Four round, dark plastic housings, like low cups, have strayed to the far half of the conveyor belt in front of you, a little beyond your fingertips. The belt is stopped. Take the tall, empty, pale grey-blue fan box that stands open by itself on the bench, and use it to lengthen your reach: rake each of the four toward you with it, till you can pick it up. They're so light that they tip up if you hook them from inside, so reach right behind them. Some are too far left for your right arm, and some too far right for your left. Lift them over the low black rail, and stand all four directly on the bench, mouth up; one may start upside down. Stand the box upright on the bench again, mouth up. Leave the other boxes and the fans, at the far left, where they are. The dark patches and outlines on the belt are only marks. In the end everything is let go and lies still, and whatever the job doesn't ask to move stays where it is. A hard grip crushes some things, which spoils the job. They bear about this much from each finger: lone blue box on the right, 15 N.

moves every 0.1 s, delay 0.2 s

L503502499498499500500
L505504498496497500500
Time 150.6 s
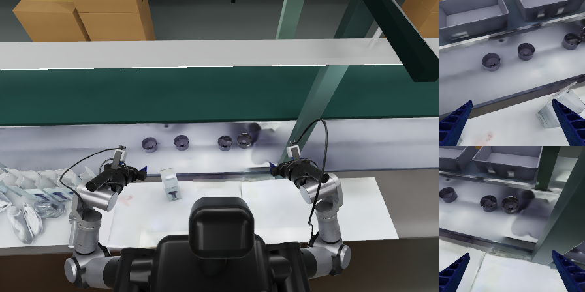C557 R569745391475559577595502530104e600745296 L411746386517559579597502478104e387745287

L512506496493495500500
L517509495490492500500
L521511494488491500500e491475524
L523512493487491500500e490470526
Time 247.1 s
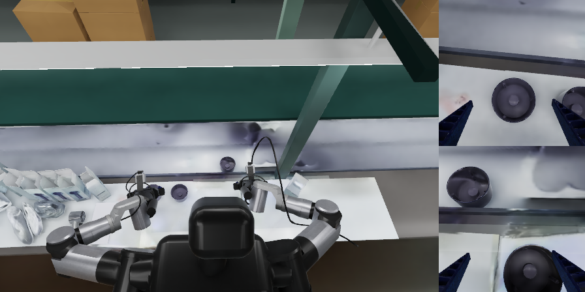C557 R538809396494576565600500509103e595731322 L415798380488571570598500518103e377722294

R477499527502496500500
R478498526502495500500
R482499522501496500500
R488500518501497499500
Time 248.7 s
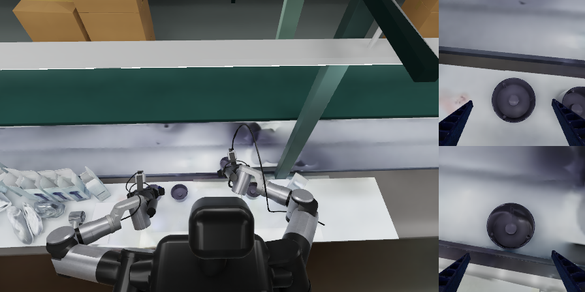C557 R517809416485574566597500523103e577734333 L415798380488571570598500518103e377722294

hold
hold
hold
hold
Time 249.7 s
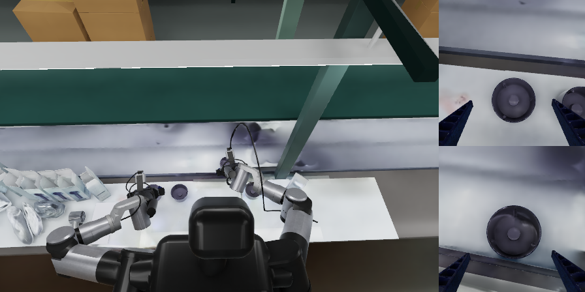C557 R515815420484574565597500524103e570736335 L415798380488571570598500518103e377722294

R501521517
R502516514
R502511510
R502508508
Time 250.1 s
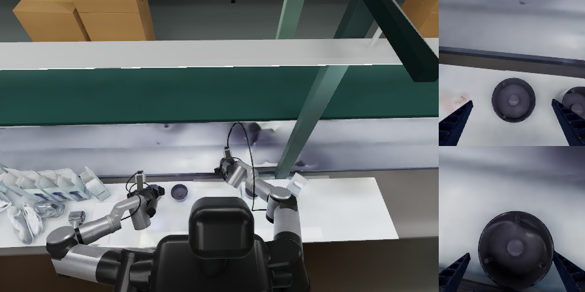C557 R514825427484576563597500525103e557738337 L415798380488571570598500518103e377722294

R503504505500501500495
R502501502500501500495
R501499501500500500492
R499499500500500500492
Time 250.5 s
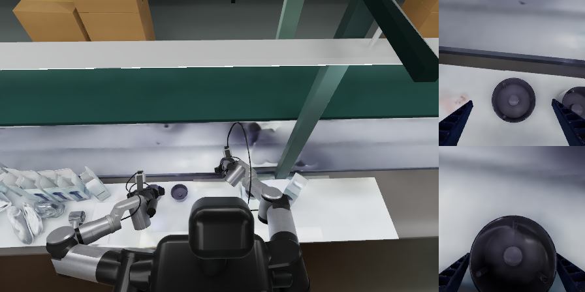C557 R514828429485577563597499524100e550738337 L415798380488571570598500518103e377722294

R500499501500500500492
R500499501500500500492
R500499500501501500492
R499500500500500500492
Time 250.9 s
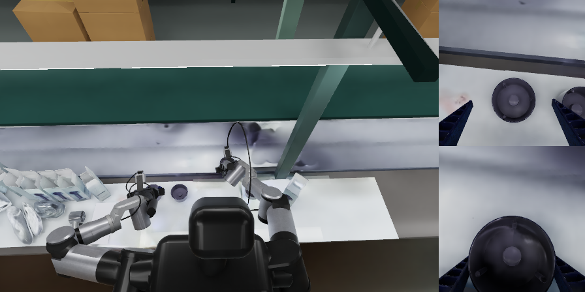C557 R514828430485577563597499524089e550738337 L415798380488571570598500518103e377722294

R501501499499500500492
R502500501500501500495
R500500500501500500506
R500494500
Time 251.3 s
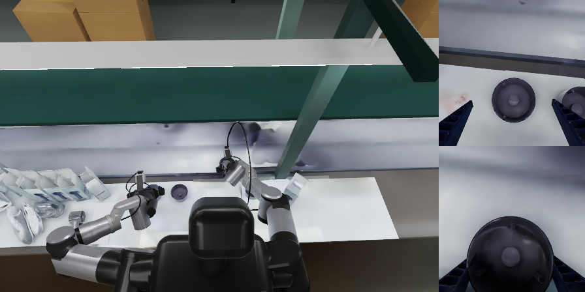C557 R514828430485577563597499524087e550738337 L415798380488571570598500518103e377722294

R501488499
R500476500
R498466500
R497469502
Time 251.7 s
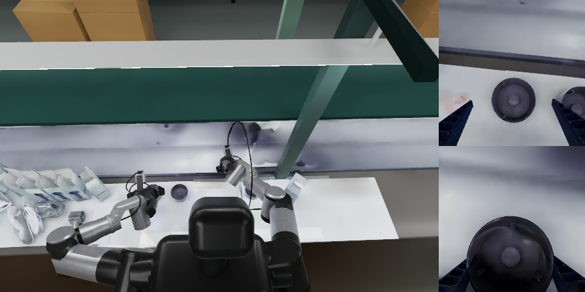C557 R514824429486576563597499523087e554737337 L415798380488571570598500518103e377722294

R497478501
R498491500
R499496501
hold
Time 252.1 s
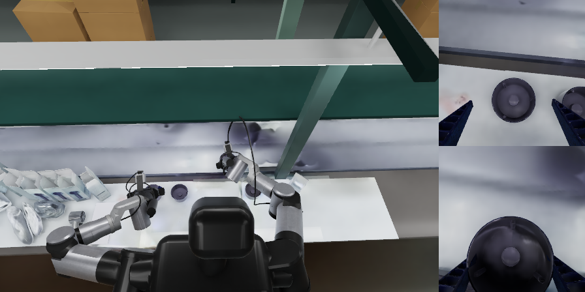C557 R514815429485576563597499524087e560733339 L415798380488571570598500518103e377722294

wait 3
R499499494
R499499487
R498500475
R497501466
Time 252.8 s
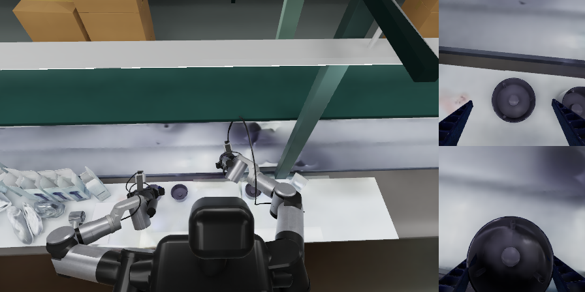C557 R514814428485576563597499524087e562733338 L415798380488571570598500518103e377722294

R496502468
R495501467
R497500465499499500500
R496501462
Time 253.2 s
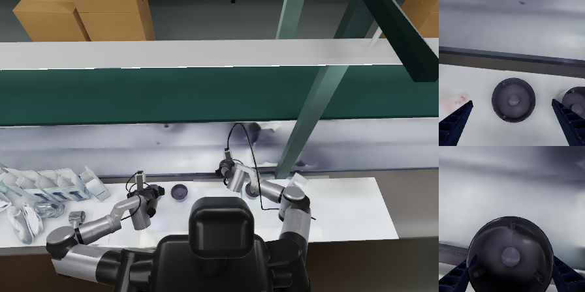C557 R513813416486576564597499523087e570735335 L415798380488571570598500518103e377722294

R496502463
R496504462e513514483
R496505463e511515483
R498502478
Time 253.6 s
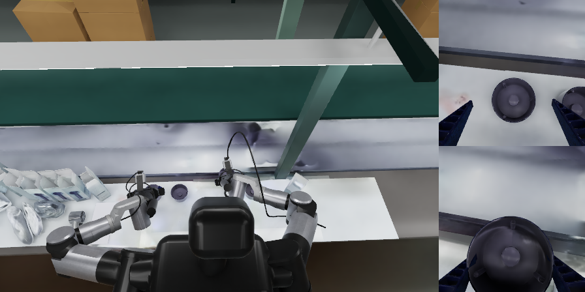C557 R513813402485576563597499524087e577737331 L415798380488571570598500518103e377722294

R499508487
R501514488500500501500
R499517484
R498513487
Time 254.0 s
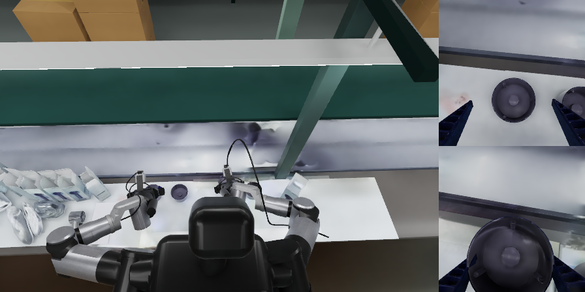C557 R512815394485576563597499524087e579741327 L415798380488571570598500518103e377722294

R497510490
R497509491
R498508494
R499508496
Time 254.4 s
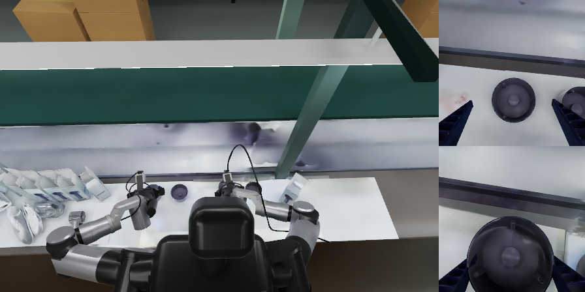C557 R512820390484576563597500524087e580744324 L415798380488571570598500518103e377722294

R499507497
R499507497
R499507497
R499507497
